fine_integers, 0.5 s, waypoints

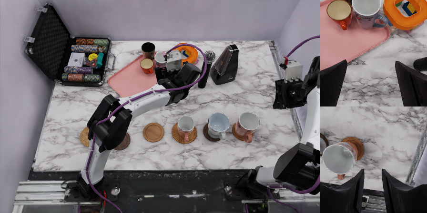R 267 -395 199, 48 10 -87, 18 -98 -1, 30. L 443 -7 133, 89 15 -43, 20 -98 8, 83. Camera -165 47 947, 49 -1 -87, -1 -100 0
26691,-39537,19873,-29720,-2656,-7709,2965,44261,-670,13286,-26056,-3330,-16473,8288

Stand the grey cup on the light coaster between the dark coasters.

26681,-39566,19863,-29741,-2639,-7692,3024,59995,4050,13191,-22490,-5484,-17818,8357
